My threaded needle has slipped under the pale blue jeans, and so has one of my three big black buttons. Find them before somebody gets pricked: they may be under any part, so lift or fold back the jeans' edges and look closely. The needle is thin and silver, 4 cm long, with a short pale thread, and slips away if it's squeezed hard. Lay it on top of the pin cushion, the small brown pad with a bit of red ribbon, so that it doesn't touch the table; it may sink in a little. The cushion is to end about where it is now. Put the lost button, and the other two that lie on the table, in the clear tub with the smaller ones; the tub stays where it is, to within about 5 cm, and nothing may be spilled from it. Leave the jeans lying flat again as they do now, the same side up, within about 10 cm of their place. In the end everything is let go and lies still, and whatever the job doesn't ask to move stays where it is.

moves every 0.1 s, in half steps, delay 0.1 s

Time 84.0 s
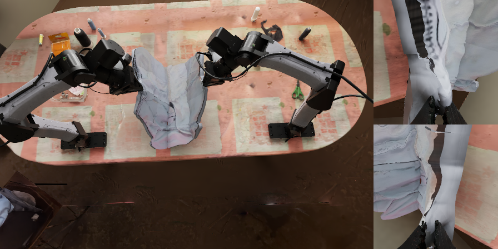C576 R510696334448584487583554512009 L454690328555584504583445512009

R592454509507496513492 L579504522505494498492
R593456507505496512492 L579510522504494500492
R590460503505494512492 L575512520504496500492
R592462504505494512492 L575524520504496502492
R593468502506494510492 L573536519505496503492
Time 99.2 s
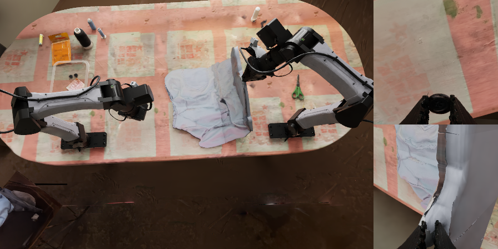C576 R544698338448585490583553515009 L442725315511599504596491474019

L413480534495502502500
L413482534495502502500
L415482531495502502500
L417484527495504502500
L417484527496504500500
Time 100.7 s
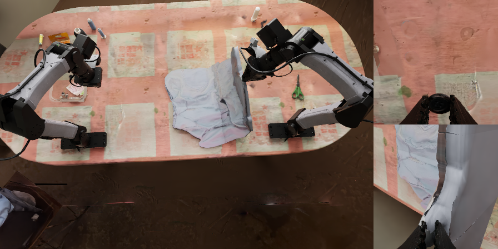C576 R544698338448585489583553515009 L395725350502600501600498498019

L443478541499504497500
L443480541498504499500
L442480540498502499500
L443480541498502499500
L441480542498502499500
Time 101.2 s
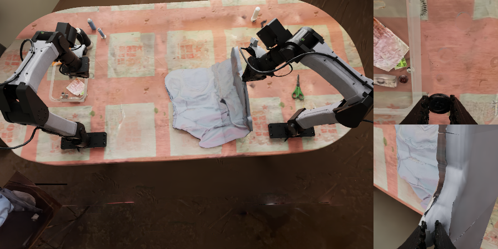C576 R544698338448585489583553515009 L380725362501600500600499505019

L441480542498502499500
L442490540499500502500
L442498538498498504500
L449502535498498504500
L460524531
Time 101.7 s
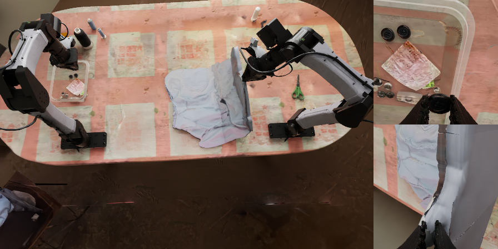C576 R544698338448585489583553515009 L367728371500600497599500511019

L469542525
L481540520506506501500
L490554511504506500500
L498554508504506500500
L502554505504506500500
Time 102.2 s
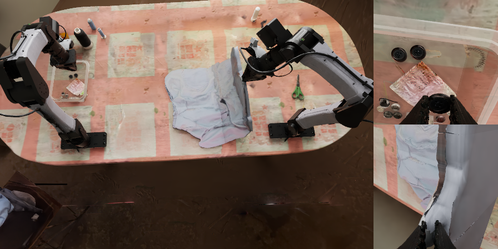C576 R544698338448585489583553515009 L363737374500600496599500512019

L501534507506504501500
L500526509506504501500
L500520509506504501500
L500524504504504502500
L502522501
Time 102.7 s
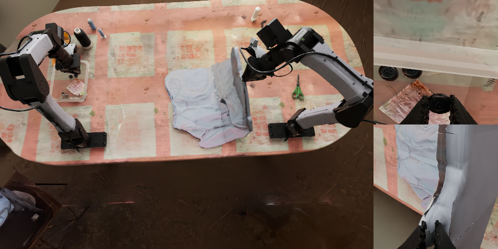C576 R544698338448585489583553515009 L363745375500600497599500512019

L502518501
L502514501
L503512499
L503512499
L503510499
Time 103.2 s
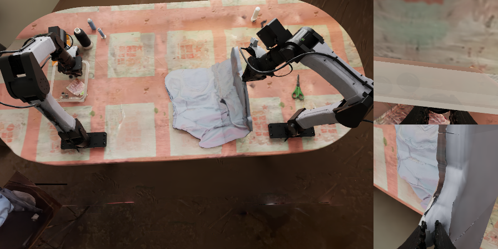C576 R544698338448585489583553515009 L363750375500600497599501512019

L503506499
hold
L504496497
L503496495
L503496495
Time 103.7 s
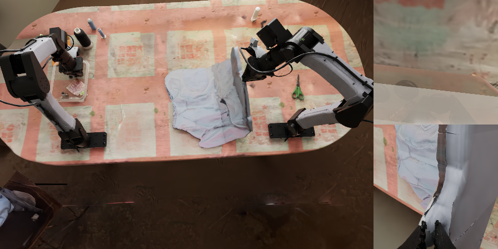C576 R544698338448585489583553515009 L362752375500600498599501512019

L503496495
L503494499
L503492499
L502492501
L502492501
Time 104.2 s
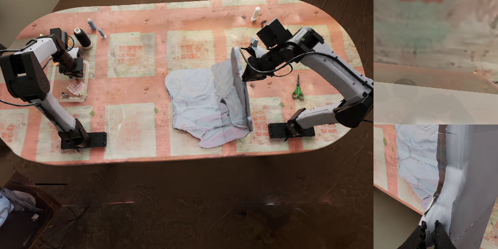C576 R544698338448585489583553515009 L363752375500600497599501510019

L502492501
L500492500
L500492500
L500494500503500499515
L500494500503500499515
L500494500502500501510
hold
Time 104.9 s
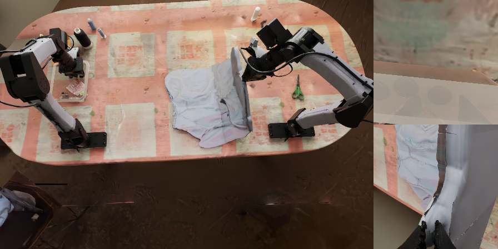C576 R544698338448585489583553515009 L363751375500600498599501510032

hold
hold
L500458500
L500416500
L503376499
L504356502
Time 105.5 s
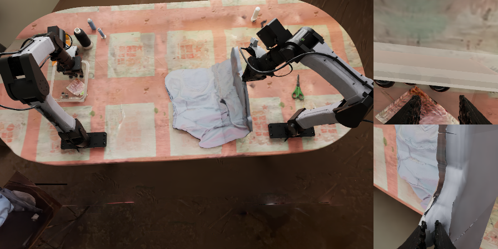C576 R544698338448585489583553515009 L362745375499600499599501510033

L540376475496498494500
L575402450491498487500
L598448435488498480500
L601474442490494479500
L596494448493492478500
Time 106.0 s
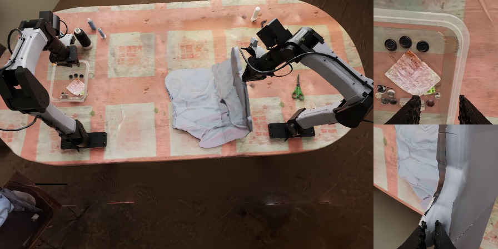C576 R544698338448585489583553515009 L371724372501600503600499507033

L570506459491490482500
L572508465492490480500
L577508467495488479500
L592508461497490479500
L574502477500492482500
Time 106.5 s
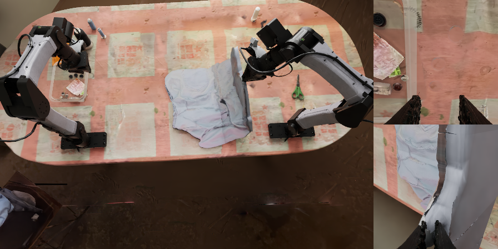C576 R544698338448585489583553515009 L387725362509600499599491507033

L574502486503490481500
L579504486504488479500
L591508475502488479500
L576502483503490481500
L576502487504488479500
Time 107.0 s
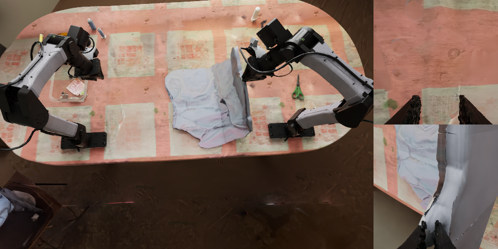C576 R544698338448585489583553515009 L399726356516599499599485507033

L581504487502488479500
L593506480502490479500
L579502486501492480500
L578500488502488479500
L581500485502488479500
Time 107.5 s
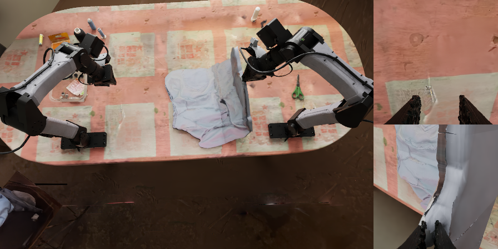C576 R544698338448585489583553515009 L412727350523597501597477508033

L594502478501488476500
L580500484502492479500
L579500486502488479500
L586500485502488479500
L599500478501490476500
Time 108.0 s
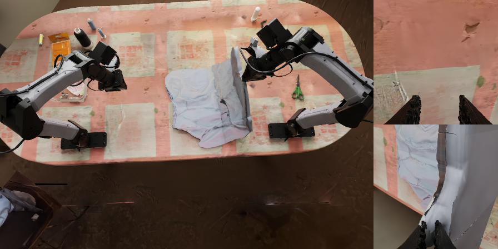C576 R544698338448585489583553515009 L424728345529596502595471509033

L581498487502492479500
L579498491500488478500
L585498487500488478500
L599500478501490476500
L581502485501492480500
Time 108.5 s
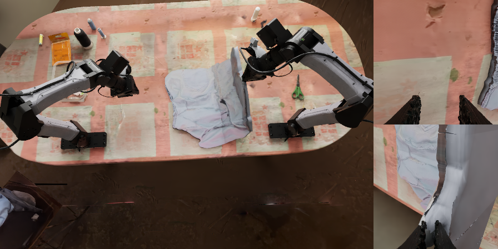C576 R544698338448585489583553515009 L438729339537593504592463510033

L581506490500490482500
L586508490498490481500
L599516483499490479500
L581516487499492484500
L581522496500490487500
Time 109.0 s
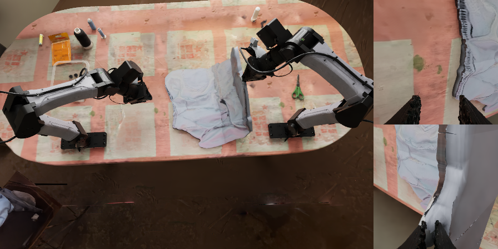C576 R544698338448585489583553515009 L453729331547588503588453509033

L584526502500488487500
L590532503502490487500
L581522503502492487500
L571516514502492487500
L566514520504492488500
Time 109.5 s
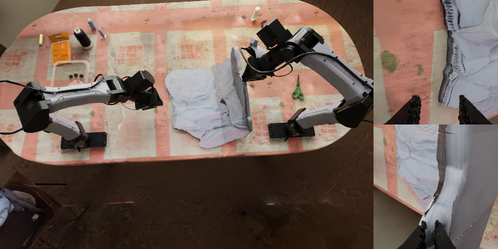C576 R544698338448585489583553515009 L462735329548588504587452511033

L565514522504494488500
L562510520504494488500
L558506518504494488500
L554502518504496488500
L552504517504496488500
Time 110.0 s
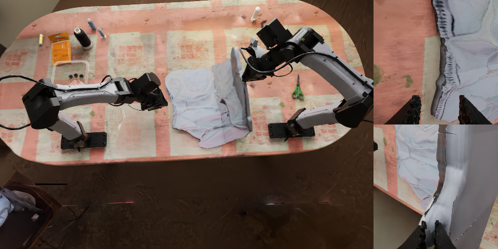C576 R544698338448585489583553515009 L466739330548587504587451512033

L550506516503496490500
L551508515503496490500
L546504515502496492500
L542500515503496490500
L537496515503496490500
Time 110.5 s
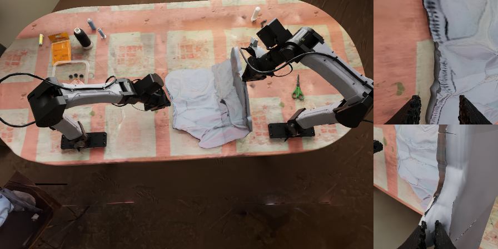C576 R544698338448585489583553515009 L469741330549587505586451512033

L536498514502496492500
L534498513502498492500
L532498512502498492500
L527498509501498494500
L518498505
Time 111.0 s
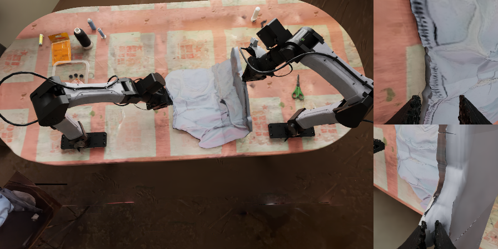C576 R544698338448585489583553515009 L472741331551586506585449513033

L513498502
L504500500
L500502500
hold
hold
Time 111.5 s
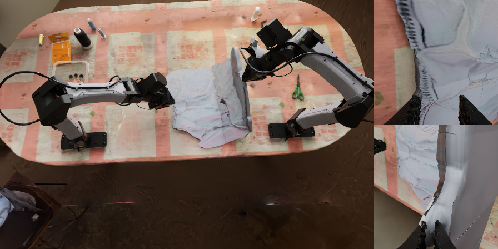C576 R544698338448585489583553515009 L474740332552585506584447513033

L503518499
L508532497
L509536496
L507534495
L503530495
L500530496
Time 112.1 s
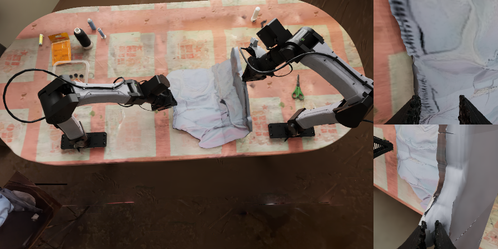C576 R544698338448585489583553515009 L477745332553585506584447513033

L496532494
L493534492
L491534491
L488536492
L488532494
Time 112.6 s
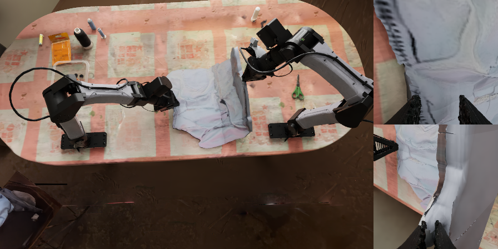C576 R544698338448585489583553515009 L479747332554584507583446513033

L486528493
L484522492
L484520492
L482520491
L482520491
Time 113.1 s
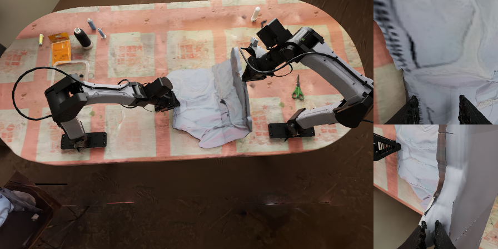C576 R544698338448585489583553515009 L479748332554584507583446513033

L484518492
L484516492499500506500
L484516492499500506500
L483514494499500506500
L483514494496500507500
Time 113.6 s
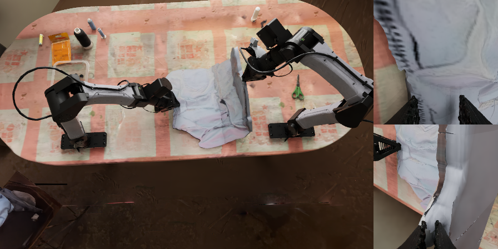C576 R544698338448585489583553515009 L479749332555583508582445512033

L484514492496500507500
L484514492496500507500
L484514492496500507500
L484514492496500507500
L484514492496500507500
L484514492496500507500
L484514492496500507467
L484514492496500507467
L489508495497500505487
